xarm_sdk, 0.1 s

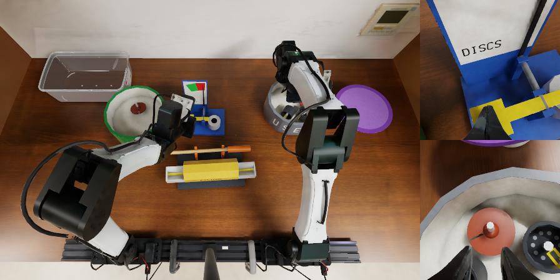R 509 -334 106, 15 -63 -76, -95 12 -28, 25. L 430 85 84, 73 -25 -64, -31 -95 1, 0. Camera 43 1 785, 39 1 -92, 1 -100 0
right.set_servo_cartesian([508.9, -333.6, 106.1, -159.9, -35.6, -109.0])
right.set_gripper_position(229)
left.set_servo_cartesian([430.3, 84.7, 83.7, 179.5, -50.5, -18.0])
left.set_gripper_position(0)

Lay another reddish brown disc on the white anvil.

right.set_servo_cartesian([512.9, -336.2, 100.8, -160.5, -35.2, -108.9])
right.set_gripper_position(238)
left.set_servo_cartesian([430.5, 84.6, 83.9, 179.4, -50.6, -17.9])
